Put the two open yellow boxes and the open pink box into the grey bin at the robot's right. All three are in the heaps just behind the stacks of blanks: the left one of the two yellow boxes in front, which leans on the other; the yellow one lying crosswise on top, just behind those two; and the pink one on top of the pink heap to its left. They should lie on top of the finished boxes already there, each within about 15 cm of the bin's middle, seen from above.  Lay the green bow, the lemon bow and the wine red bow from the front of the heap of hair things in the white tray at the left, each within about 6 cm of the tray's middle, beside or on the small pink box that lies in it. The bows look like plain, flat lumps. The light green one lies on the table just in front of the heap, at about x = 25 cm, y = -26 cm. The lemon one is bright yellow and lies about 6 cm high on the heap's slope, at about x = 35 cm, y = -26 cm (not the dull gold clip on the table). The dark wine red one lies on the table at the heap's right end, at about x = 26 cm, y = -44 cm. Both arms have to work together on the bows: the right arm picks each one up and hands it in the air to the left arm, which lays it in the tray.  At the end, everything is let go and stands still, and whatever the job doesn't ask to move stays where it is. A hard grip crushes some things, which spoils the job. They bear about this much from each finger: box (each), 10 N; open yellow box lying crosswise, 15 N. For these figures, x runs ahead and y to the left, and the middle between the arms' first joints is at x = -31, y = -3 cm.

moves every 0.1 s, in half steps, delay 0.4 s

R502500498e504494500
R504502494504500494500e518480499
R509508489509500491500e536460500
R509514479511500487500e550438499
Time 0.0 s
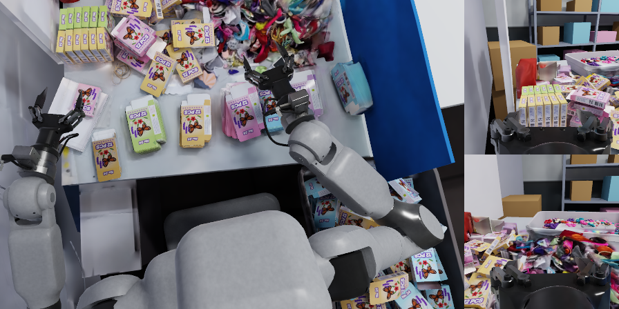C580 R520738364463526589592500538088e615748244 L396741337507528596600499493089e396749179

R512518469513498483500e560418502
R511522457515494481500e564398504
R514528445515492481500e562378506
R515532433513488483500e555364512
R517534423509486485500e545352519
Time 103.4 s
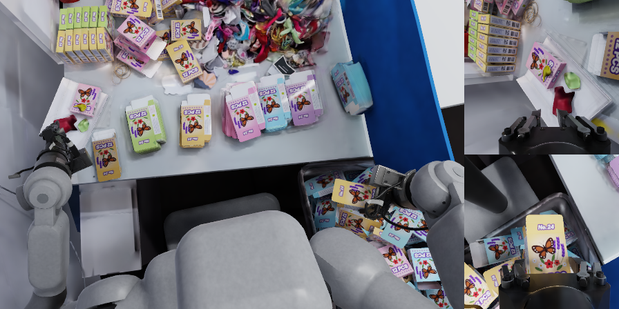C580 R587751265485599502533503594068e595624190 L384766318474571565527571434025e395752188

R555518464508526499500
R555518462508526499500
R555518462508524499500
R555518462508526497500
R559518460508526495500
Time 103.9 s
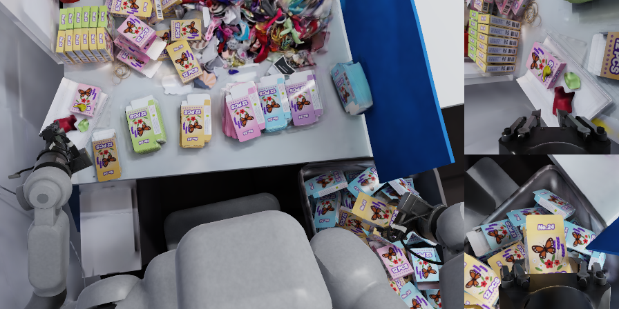C580 R599754255486599510550498586068e585626179 L384766318474571565527571434025e395752188

R555516462508524495500e479500491
R555516462508526495500e484494499
R557518456506526494500
R555518458506524494500
R555520460508524495500e494498500
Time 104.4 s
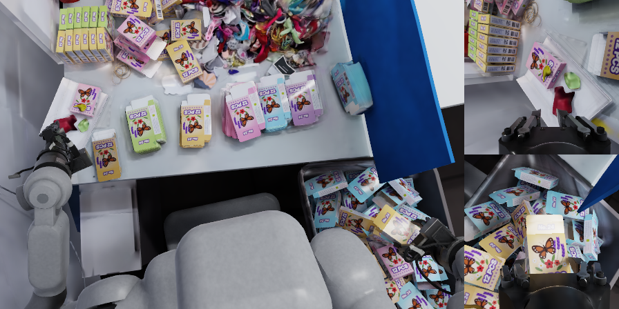C580 R614760245493598520569490571068e578630171 L384766318474571565527571434025e395752188

R551520459511524493500e497488510
R543520459506522494500
R526512476504514496500
R517518487502508496500e517486519
R511524487502506498500e530480532
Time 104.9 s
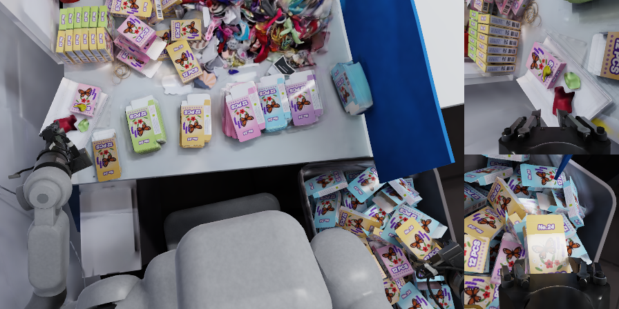C580 R627764236502596527581482555068e575631169 L384766318474571565527571434025e395752188

R505526484
R509520489500504498500
R508516495e522488524
R504514494502502500500e528482534
R503514490
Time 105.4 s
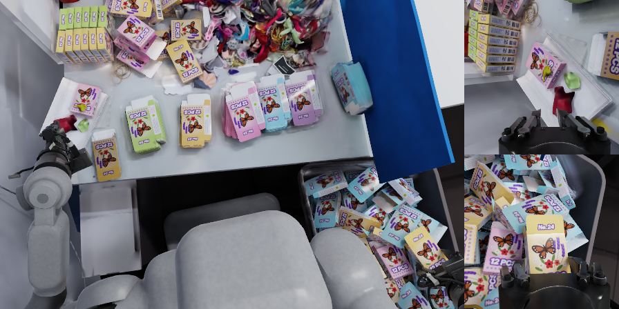C580 R633769230509595531586477545068e577628173 L384766318474571565527571434025e395752188

R505514490500504498500
R504514494e521494519
R502508498e522486530
R500504498
hold
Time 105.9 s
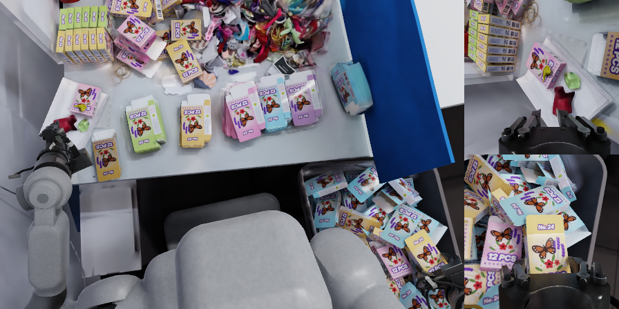C580 R635773227511594531587476542068e583627177 L384766318474571565527571434025e395752188

hold
hold
hold
R500506500
R500512498
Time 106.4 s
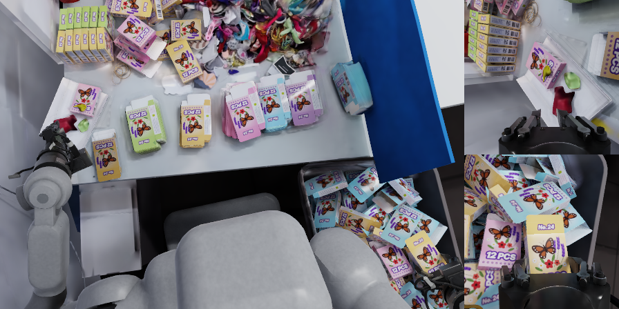C580 R636774227512594531587475542068e586626180 L384766318474571565527571434025e395752188

R500510498
R500510498e521494521
R500514500e526494526
R498512498
R498510498
R500512498
R500512500e517502511
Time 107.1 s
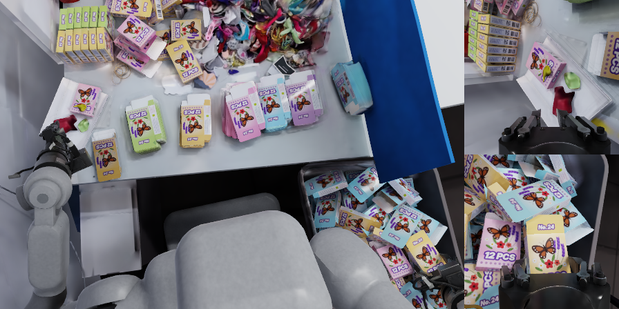C580 R636776227512594532587475542068e588626181 L384766318474571565527571434025e395752188

R500500500
R500500500
hold
hold
hold
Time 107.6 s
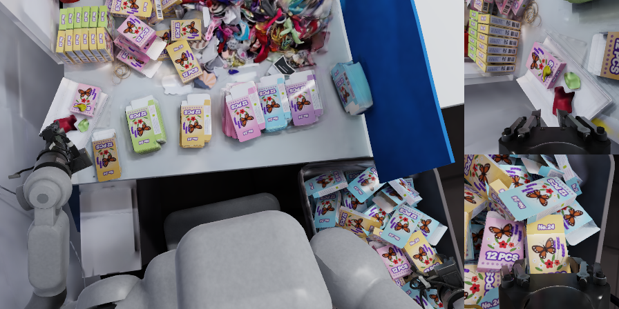C580 R635780227511594531588476542068e592627183 L384766318474571565527571434025e395752188

R500500500500500500514
R500498500500500500511
R500496500500500500507
R500496500
R500474500
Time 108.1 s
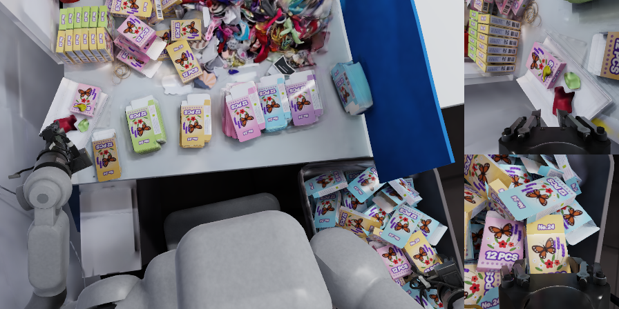C580 R635779227512594531588475542069e592626184 L384766318474571565527571434025e395752188

R498452500e470458536
R500438500e461448549
R498434498
R500434498
R500434500e456454559
